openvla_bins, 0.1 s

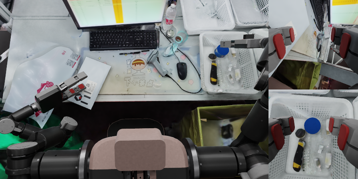R 563 -263 1068, -2 -23 97, 100 -2 1, 94. L -284 -49 1046, 70 -48 53, 29 -48 -82, 102. Camera 1121, 0 -26 -97

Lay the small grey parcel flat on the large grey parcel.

128 128 128 128 128 128 227 128 128 128 128 128 128 237
